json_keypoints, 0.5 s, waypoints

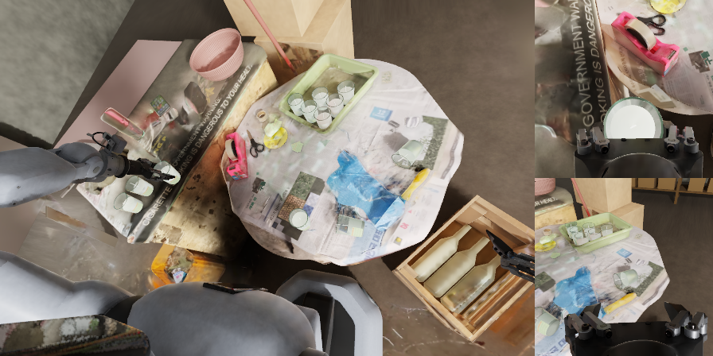R 299 -458 307, 76 29 -58, 35 -94 0, 90. L 427 490 263, 31 -4 -95, -51 -85 -13, 68. Camera 151 -217 868, 36 40 -84, 17 -91 -37
{"right": {"points": [207.8, -492.9, 376.8, 279.9, -407.0, 307.3, 318.4, -509.9, 306.9]}, "left": {"points": [390.0, 495.2, 377.4, 405.1, 453.0, 257.7, 449.8, 527.9, 269.2]}}

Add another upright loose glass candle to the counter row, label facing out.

{"left": {"points": [421.5, 598.0, 376.3, 453.5, 558.5, 262.6, 471.9, 622.4, 265.0]}}
